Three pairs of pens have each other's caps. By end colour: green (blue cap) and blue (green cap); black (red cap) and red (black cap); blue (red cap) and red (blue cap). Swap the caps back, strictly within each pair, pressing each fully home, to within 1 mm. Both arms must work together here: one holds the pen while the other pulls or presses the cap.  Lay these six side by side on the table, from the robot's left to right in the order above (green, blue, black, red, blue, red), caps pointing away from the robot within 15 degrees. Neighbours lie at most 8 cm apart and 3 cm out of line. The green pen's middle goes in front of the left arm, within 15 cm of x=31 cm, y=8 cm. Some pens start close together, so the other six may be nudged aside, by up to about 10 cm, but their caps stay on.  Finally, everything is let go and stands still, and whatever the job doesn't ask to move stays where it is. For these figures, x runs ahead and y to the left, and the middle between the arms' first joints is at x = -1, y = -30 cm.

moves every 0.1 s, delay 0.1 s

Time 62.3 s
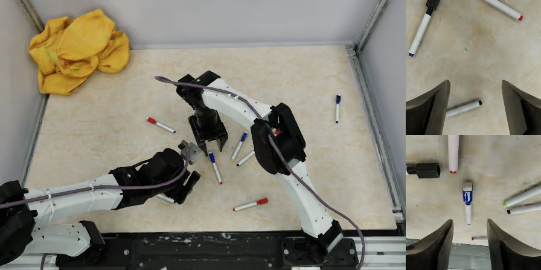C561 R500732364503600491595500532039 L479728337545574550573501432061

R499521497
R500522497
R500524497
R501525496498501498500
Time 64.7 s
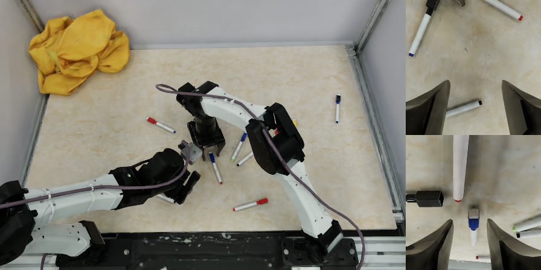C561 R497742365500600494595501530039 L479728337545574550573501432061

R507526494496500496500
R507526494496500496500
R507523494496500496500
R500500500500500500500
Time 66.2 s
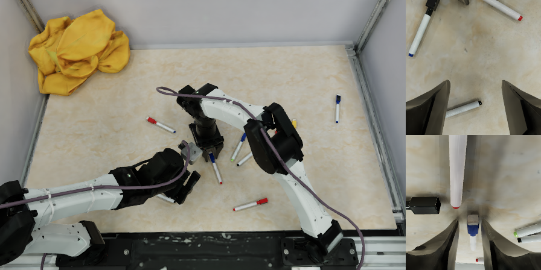C561 R498744364501600493595501531019 L479728337545574550573501432061

R499495502500500500489
R499495502500500500489
R500497501500500500489
R501489500 L500505500
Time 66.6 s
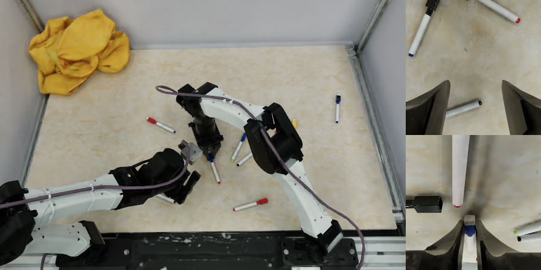C561 R497743365501600493595501530012 L479728337545574550573501432061

R501481499 L500510500
R500472500 L500510500
R500467500 L498510498
R503474499501507500490 L496509497
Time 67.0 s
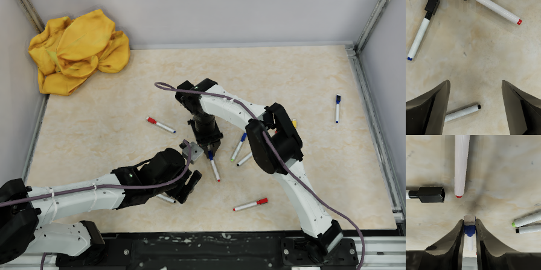C561 R497739365501600493595501530012 L481728338546573551573501432061

R505482497500514499490 L495509496
R508487496501525499490 L493510496
R509487497501533499490 L493510495
R510487497502539499490 L493510495
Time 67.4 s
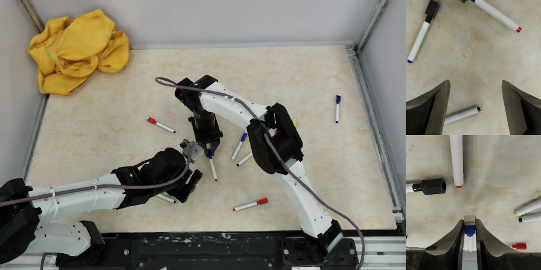C561 R498737364503600491598499519012 L481728339547572551573500432061

R508485503504543501490 L494509496
R507485505505544502490 L496505497
R505486506506545502490 L498502499
R504488506506544503490
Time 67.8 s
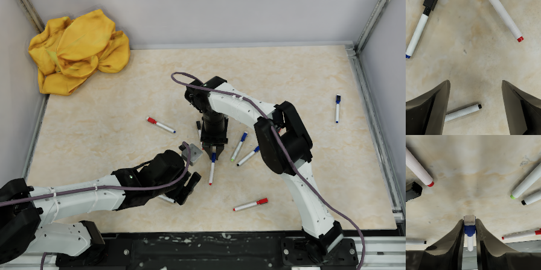C561 R502736361504599489598494483012 L480730338545574550573501432061

R503490506506544503490
R503491506506540503490
R502492508506536503490
R500491508505525503490 L504502504
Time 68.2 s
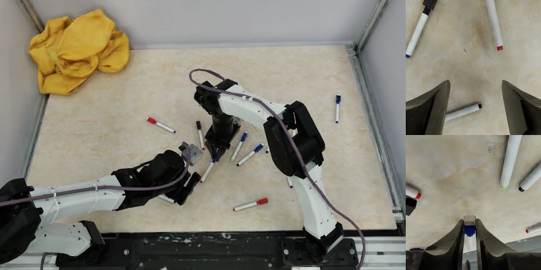C561 R504736360502599490585493447012 L480730338545574550573501432061

R499491508505516503490 L508504508
R499491507504509503490 L515507516
R500491506504506503490 L522504522
R501490504504504503490 L529498529503500496500
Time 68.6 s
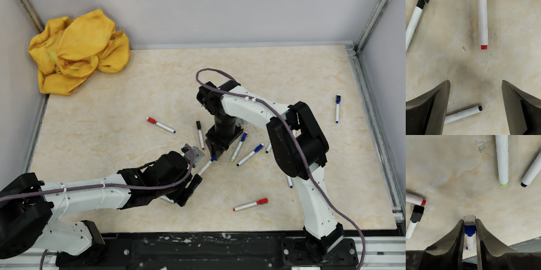C561 R503737361500600491576494435012 L480735338542577548573502432061

R502490504504503502490 L534492534505500494500
R502491504503502502490 L534489532505501493500
R501493504503502502490 L530489529505501494500
R501498501 L522488522504501494478
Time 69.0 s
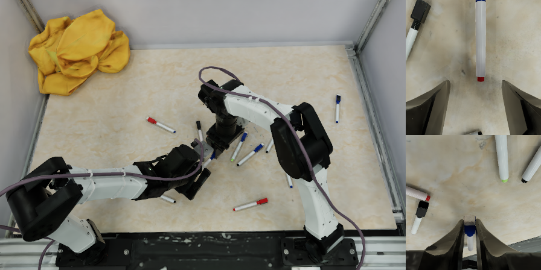C561 R503734362498600494574498433012 L485739344541578547574501433061

L517486517504501495478
R500502499 L513485513504501495484
L512485511504501496500
L512486511504501496500
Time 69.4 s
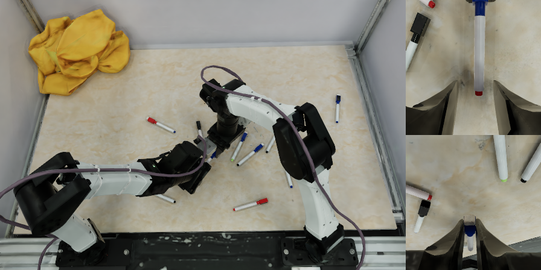C561 R503734362497600495573499432012 L487739346543577548574501433039

L511486511504501497500
L510488510503501497500
L506493506502501498500
L501498502
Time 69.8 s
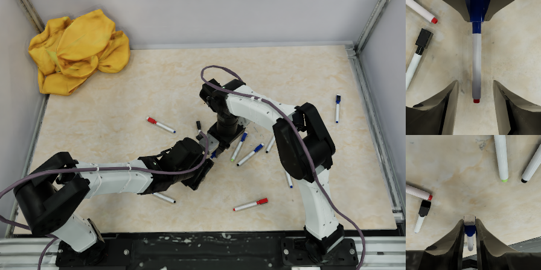C561 R503734362497600495573499432012 L490736348545574550574500432039

L499502499
L499502499
L499502499
L499502499
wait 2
R500504499499499499490
R500507499
R500507499
R501506499
R501506499
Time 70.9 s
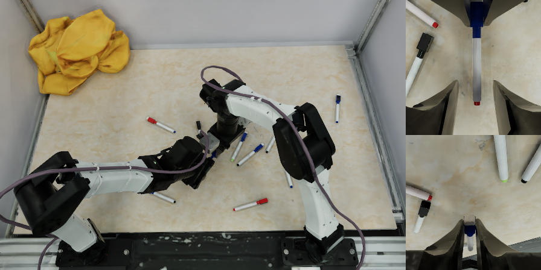C561 R503734362497600495573499432012 L491736349546574550573500432039

R501506499
R501505500
R500505500
R501505500
R500505500
R500505500
R500504500
R500503500
hold
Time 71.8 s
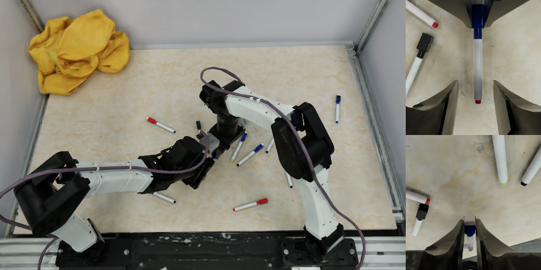C561 R504736362498600494573497432012 L491736349546574550573500432039

hold
hold
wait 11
L499501500500500500461
L499501500500500500461
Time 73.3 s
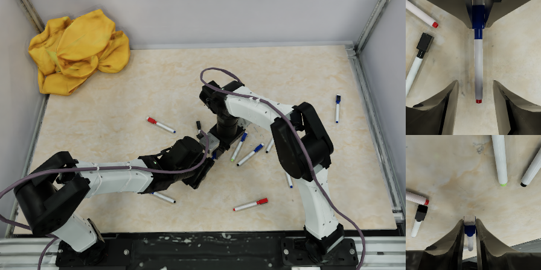C561 R504736362498600493574497432012 L491736349546574550573500432032

L499501499500500500476
L498501500500500501493
L498501500500500501493
L498501500500500501493
R505498506501500499490 L496502497498500503493
R510498511503501497490 L493504495497500505493
R513497516504503496490 L490505492495499507493
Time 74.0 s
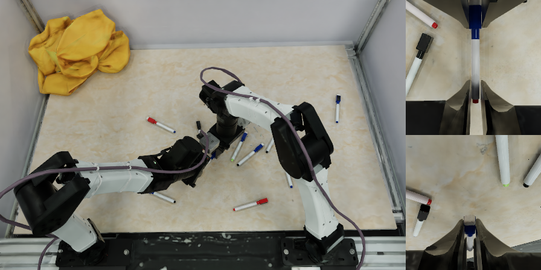C561 R503736363497600494574498433012 L491735349546573550573500432008

R517497520506505495490 L487507489493499509493
R520497523506506495490 L485508487491498511493
R522497525507508494490 L483510485490497512493
R524498526507507493490 L482512483490498512493
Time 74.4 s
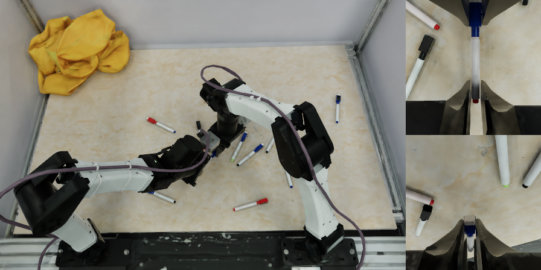C561 R505735365498600496573498432012 L490735349544575549574501432008

R519497522506505495490 L484510486492500510493
R510499511504499496490 L493501494496502505493
R506501504502496497490 L499497499498505502493
R504502502501494498490 L503495500499507501493
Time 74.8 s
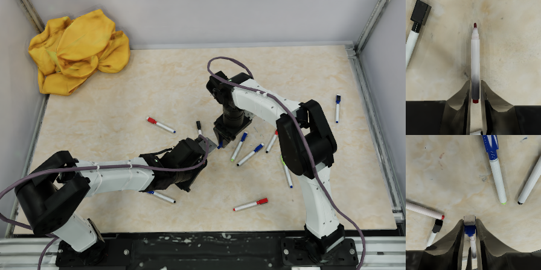C561 R509734371502600502570500429012 L485739344536583542574502433008

R504502501501494499490 L505494501500508500493
R503502501500497499490 L505493502501505499493
R503502501 L506493502501503499493
R503502500 L506493502
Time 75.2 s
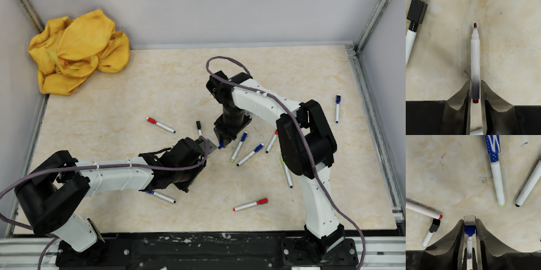C561 R510734371502600502574500432012 L484740344537584540571503430008

R503502500 L506493502
R503503500 L506492502
R503503500 L506493502
R503503500 L505493502
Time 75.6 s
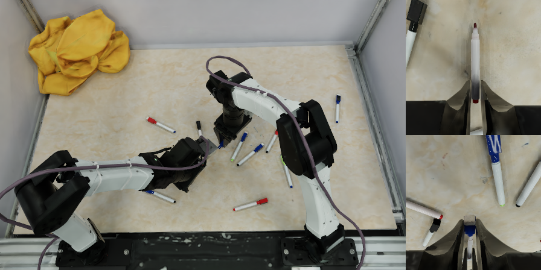C561 R510734371503600503574500433012 L484739344537584540571503429008

R502502500 L504496501
R502501500 L501498500
hold
hold
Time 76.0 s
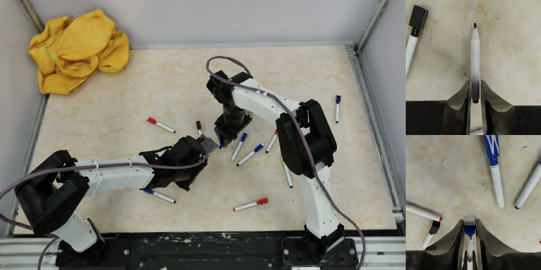C561 R510734372503600503574499432012 L485739345537583541570503429008

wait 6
R499502501499500501490 L503498499501499498493
R498503503498500501490 L505498497502499497493
R496504506497500502490 L506499495503498496493
R494504508496500504490 L508500493503498495493
R493501507496500505490 L507502492503497495493
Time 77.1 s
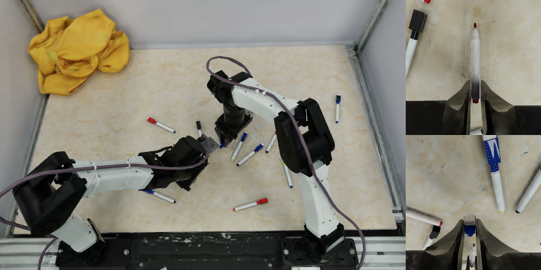C561 R511736373504600501573498432012 L487737344540582541570502428008

R493500505495500506490 L503505492503496496493
R492500503495499506490 L501506493504495497493
R491500503495499506490 L502506493504495497493
R491501503494499506490 L502506494504495496493
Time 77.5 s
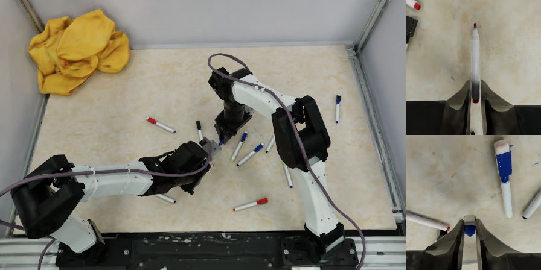C561 R510737376501600499573498432012 L490736342544579544570501428008

R491501503494499506490 L502506495504495496493
R492501502495499505490 L500506496504495496493
R493502500495499505490 L500508497504495497493
R493502499496499504490 L499510498503495498493
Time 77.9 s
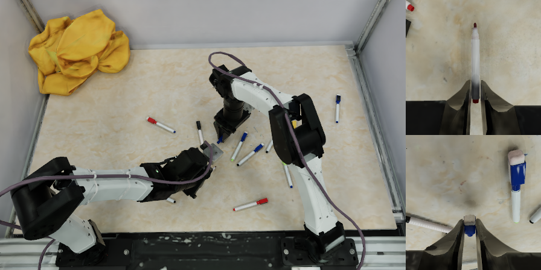C561 R509739378498600495574498432012 L492736340546576546571501429008

R493501499496499504490 L498511499502496498493
R494503498497500504490 L496514499501496499493
R495504498498500504490 L494518499501496500493
R495504497498500503490 L493519499500496501493
